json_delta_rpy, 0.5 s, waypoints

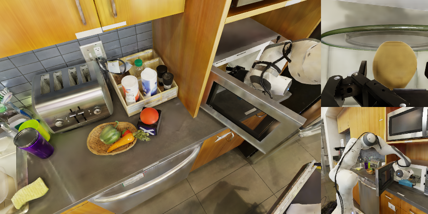R 691 -270 102, 92 -3 -39, 3 100 -1, 86. Camera 337 463 769, 46 -38 -81, -64 -77 0

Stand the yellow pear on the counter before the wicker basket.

{"arm": {"position": {"x": 14.1, "y": -2.2, "z": -8.0}, "rotation": {"roll": 0.5, "pitch": 0.5, "yaw": -0.5}}}
